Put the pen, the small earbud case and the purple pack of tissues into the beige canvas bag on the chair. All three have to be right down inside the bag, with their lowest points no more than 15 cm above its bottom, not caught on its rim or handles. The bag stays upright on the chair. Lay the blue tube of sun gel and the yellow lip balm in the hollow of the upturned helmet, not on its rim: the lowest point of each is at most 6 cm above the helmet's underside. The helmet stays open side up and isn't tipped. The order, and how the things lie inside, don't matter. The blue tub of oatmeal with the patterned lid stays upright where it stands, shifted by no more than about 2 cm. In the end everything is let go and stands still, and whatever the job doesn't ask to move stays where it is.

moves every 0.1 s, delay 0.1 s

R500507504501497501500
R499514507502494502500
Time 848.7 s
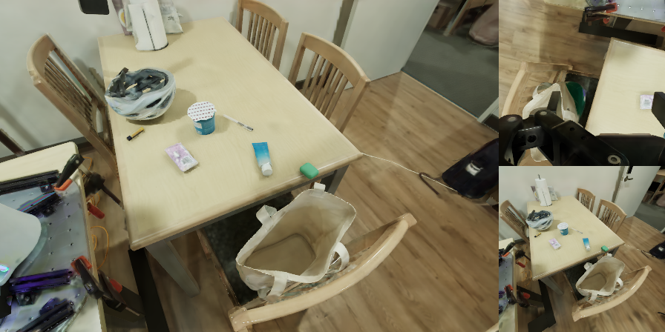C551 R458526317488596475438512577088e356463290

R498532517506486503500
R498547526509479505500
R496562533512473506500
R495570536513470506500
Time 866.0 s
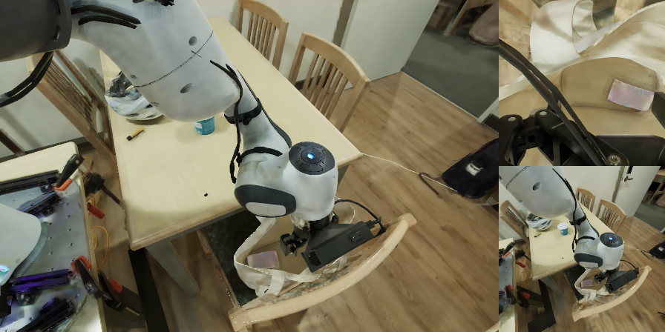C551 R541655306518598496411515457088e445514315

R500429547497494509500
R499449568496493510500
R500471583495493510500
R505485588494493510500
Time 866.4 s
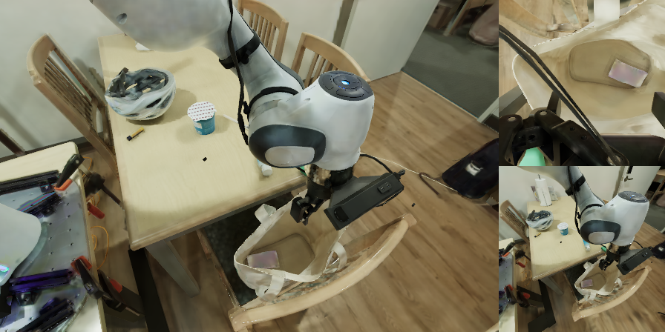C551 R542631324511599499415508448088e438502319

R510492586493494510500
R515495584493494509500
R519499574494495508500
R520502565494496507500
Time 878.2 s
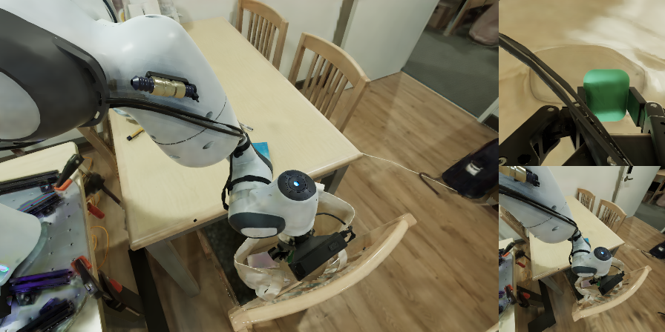C551 R531679309511599498415508447044e450528309

R497499500
R497499500
R498498500
R498498500
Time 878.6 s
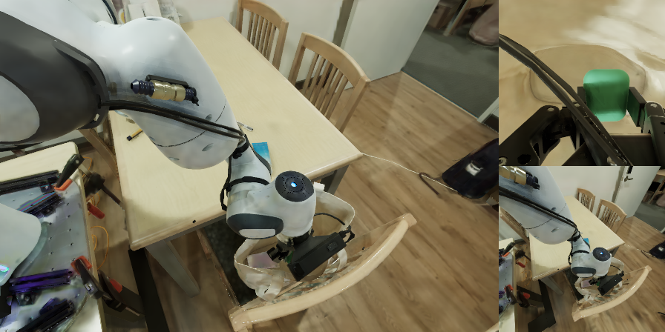C551 R530680308512599498415509447044e450528308

R499498500
R499497500
R499497500
R499497500
R499497500500500501530
R499498500500500501530
R499498500500500501530
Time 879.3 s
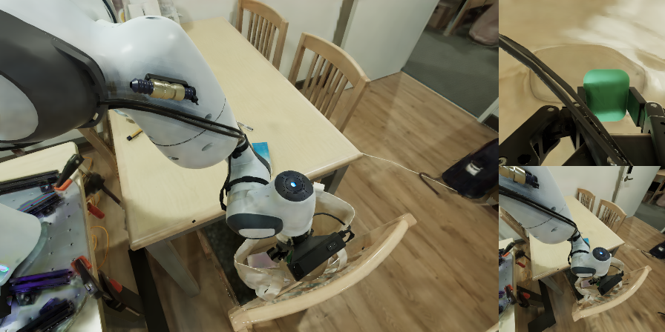C551 R530679308512599498415509447048e450528308

R499499500500500501521
R498501500500500501512
R498501500
hold
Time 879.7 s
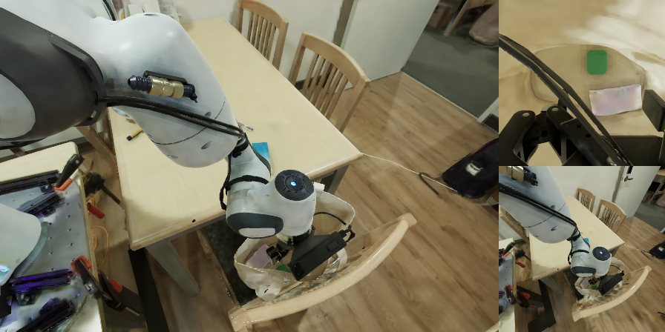C551 R530679308512599498415509447074e450527308

hold
hold
hold
R501492500500502500515
R502483500500504500515
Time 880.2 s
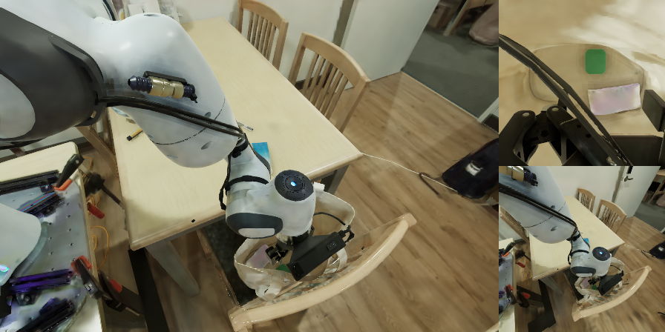C551 R530679308511599498415509447077e450526308

R502462500501510500511
R502443500502516500500
R501424499502521500500
R499413498502524501500
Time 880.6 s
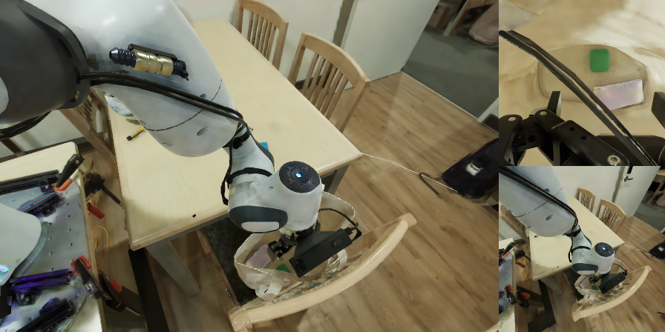C551 R532670309512599498412510454088e448520308

R495408502502524501500
R493407507503524501500
R488417526504518504500
R485427542505513507500
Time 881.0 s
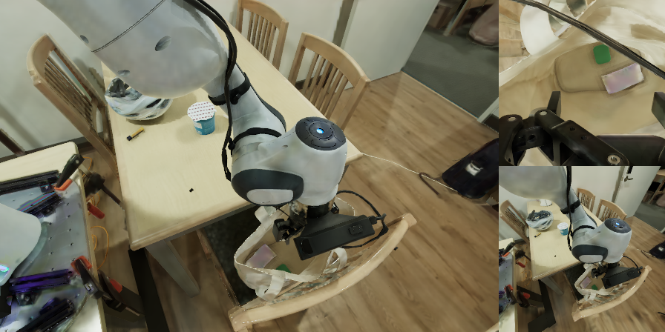C551 R534640310510599498404509474088e440501310

R482450562506502510500
R481471575507494511500
R482490583508488511500
R486501586509485511500
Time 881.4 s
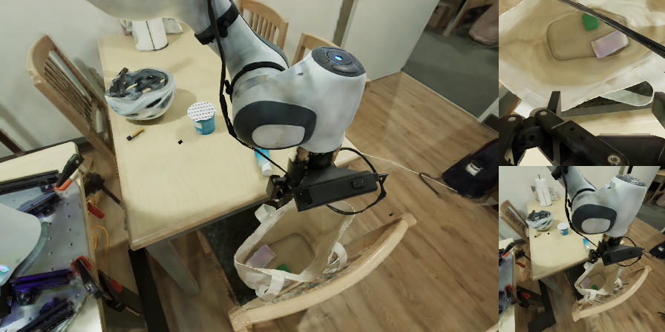C551 R528627326500600503404501471088e433492312

R490506586510482511500
R495509586511481510500
R497511587513481510500
R498513589514481510500
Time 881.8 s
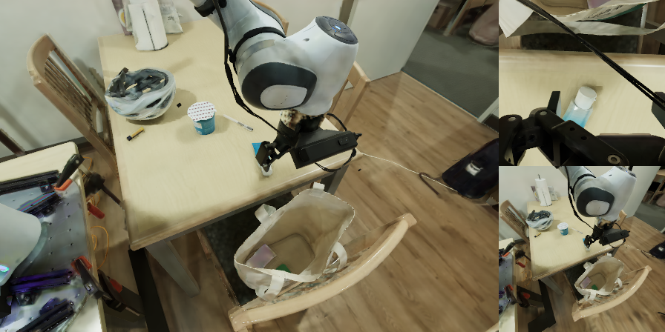C551 R520625351486599510412492453088e434494316

R498513590515481510500
R499513591516481510500
R499514591517482509500
R500514591518482509500
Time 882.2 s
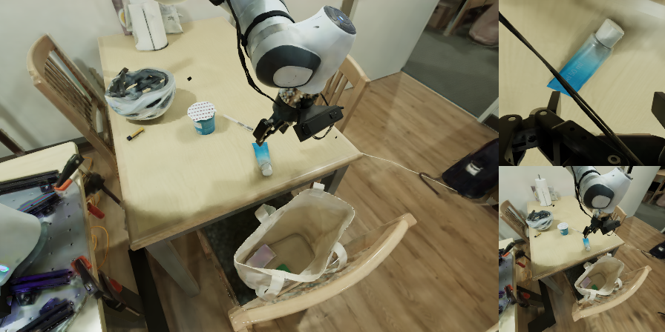C551 R515625375473595517426490434088e438503320

R501515582517485507500
R503515573515487506500
R505514556512492505500
R507513543510495504500
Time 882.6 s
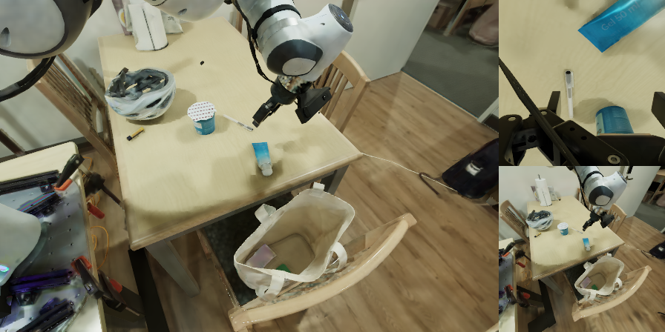C551 R511626399461589523441495420088e443516325

R509511529508498502500
R509510519506500501500
R508509514505501501500
R507508511504501501500
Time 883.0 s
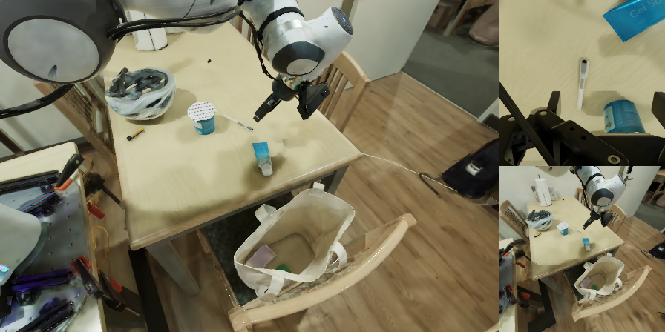C551 R512627403460588525443498418088e444523327

R505507511504502501500
R505508511503502501500
R504508509502502501500
R504506506
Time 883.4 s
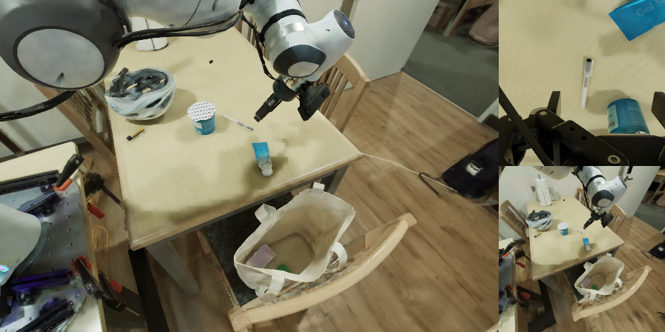C551 R512628405459587528442499418088e445525328

R504503503
R503500500
R502498498
R501497498
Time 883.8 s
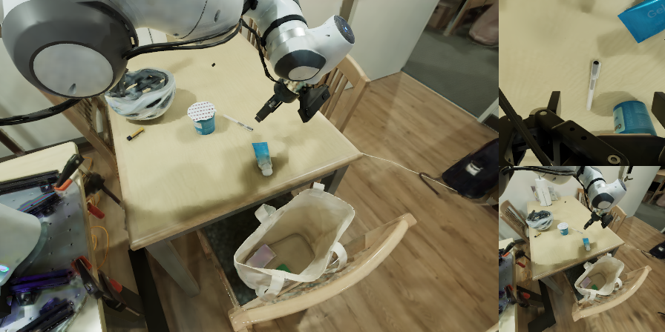C551 R513630406459586529442500419088e445528329

R500498498
R499499498
R498500498
R498500499
